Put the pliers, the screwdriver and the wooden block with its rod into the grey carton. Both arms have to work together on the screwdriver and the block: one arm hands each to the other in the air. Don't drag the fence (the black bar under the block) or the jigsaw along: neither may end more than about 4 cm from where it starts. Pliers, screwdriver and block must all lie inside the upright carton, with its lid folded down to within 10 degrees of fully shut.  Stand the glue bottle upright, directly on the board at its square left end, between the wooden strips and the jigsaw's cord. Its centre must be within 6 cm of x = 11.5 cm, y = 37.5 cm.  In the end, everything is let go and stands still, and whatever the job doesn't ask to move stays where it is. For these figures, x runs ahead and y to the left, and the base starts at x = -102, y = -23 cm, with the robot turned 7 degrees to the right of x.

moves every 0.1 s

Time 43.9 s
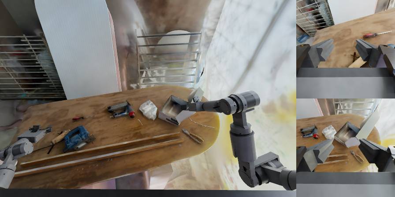C546 R560651379494576564600500509062e597639283 L315708383479560577596527505055e367641248 E500547

L593537575476541518500e480496577
L572527556477539521500e483490574
L547519539478536524500e484484570
L521509526480532524500e486480563
L502501517482527523500e489479554
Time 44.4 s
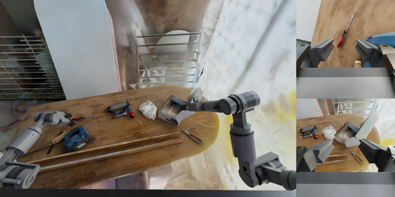C546 R560651379494576564600500509062e597639283 L344721406494585553556547431055e359635284 E500547

L489496510485520520500e492480543
L485494506488514515500e494484531
L488494503493507509500e496490518
L495497502498502503500e499497506
hold
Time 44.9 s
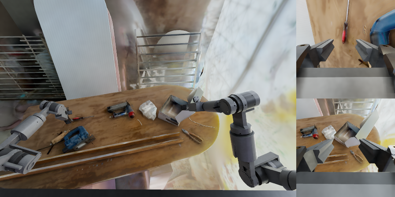C546 R560651379494576564600500509062e597639284 L338718408485590542532544416055e357628297 E500547

hold
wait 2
L498505503498502499500
L497509506495503499500
L497509510495502499500
L498504508
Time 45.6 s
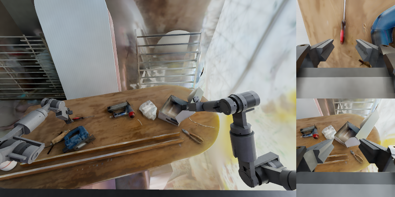C546 R560651379494576564600500509062e597639283 L338723410488592536530538413055e358623306 E500547

L498505507497501498500
L497509508495502498500
L496509509495502498500
L497508511496502498500
L497509510496502498500
